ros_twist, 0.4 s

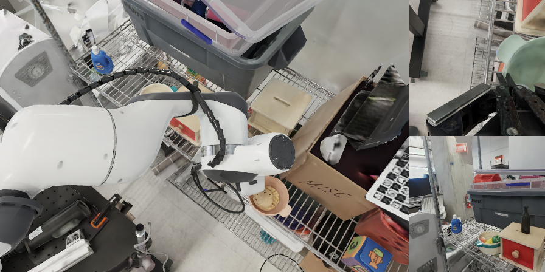R 631 -270 84, 1 45 -89, 98 16 9, 5. Camera 365 -455 891, 34 30 -89, 64 -77 -1

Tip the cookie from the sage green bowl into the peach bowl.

twist: {linear: {x: -0.010, y: 0.017, z: -0.031}, angular: {x: -0.01, y: 0.00, z: -0.01}}
gripper: {position: 0.000}
